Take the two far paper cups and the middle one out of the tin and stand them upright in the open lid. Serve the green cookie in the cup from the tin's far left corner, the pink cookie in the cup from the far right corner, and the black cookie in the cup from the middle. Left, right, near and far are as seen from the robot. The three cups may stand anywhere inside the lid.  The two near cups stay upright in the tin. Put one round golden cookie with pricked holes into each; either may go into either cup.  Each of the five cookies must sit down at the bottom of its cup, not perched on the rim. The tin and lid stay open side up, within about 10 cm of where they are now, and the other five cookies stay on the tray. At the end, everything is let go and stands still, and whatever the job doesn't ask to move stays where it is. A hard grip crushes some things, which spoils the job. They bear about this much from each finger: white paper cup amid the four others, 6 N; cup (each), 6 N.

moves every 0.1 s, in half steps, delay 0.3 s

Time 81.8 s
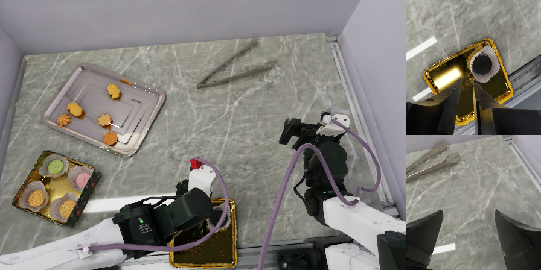C567 R564664335508519598599506490083 L489669279538578550590481462022

L319496542495404492500
L319498540495406492500
L317504536492408493500
L317506532492410495500
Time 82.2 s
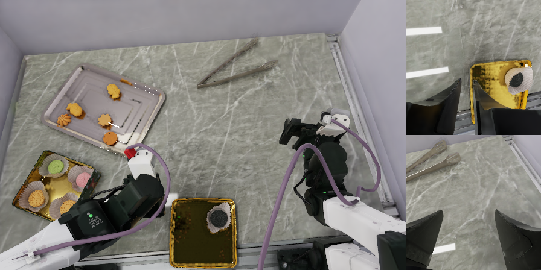C567 R564664335508519598599506490083 L463669287516580559597476507022

L324506528490412493500
L330506525491416491500
L336506523491418489500
L340502527493420489500
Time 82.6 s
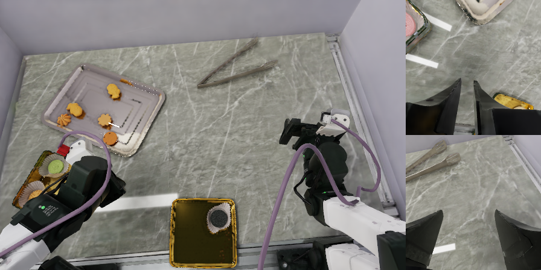C567 R564664335508519598599506490083 L433669295488581558581474553022

L345500534495418490500
L346488548501414490500
L368488549505412490500
L387494546507412492500
